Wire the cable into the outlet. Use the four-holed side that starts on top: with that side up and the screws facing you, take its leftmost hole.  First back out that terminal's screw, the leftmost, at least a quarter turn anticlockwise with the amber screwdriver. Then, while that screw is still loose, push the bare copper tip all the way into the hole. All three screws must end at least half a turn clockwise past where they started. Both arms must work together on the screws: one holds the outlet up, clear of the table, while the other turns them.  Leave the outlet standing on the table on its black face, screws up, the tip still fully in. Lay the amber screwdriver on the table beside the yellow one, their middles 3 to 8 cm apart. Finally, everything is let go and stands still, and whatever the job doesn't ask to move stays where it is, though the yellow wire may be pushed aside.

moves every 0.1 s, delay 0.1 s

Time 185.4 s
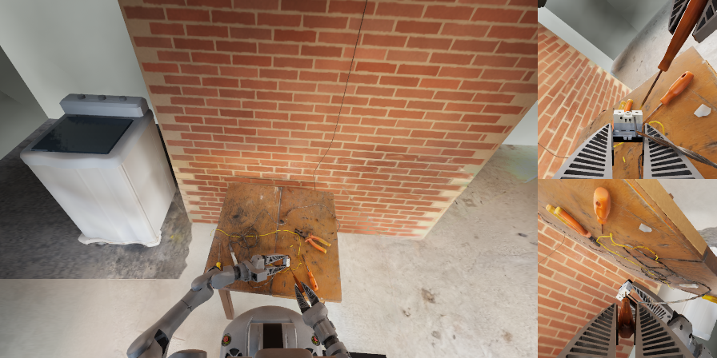C545 R538785373464522591421544458023e587739216 L525791405585534540501575434039e402739306

L499500502
hold
hold
L500503508494497497490
L500506515488494493490
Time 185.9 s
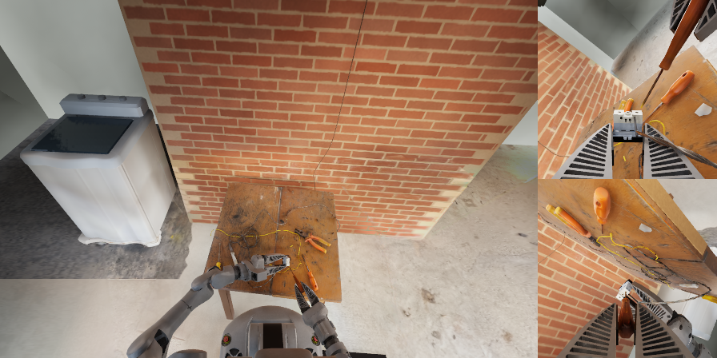C545 R538785373464522591421544458023e587739216 L524791405585534540503574433039e402739306

L501507518486493492490
L501506518486493492490
L502506519486493492490
L501506519486493493490
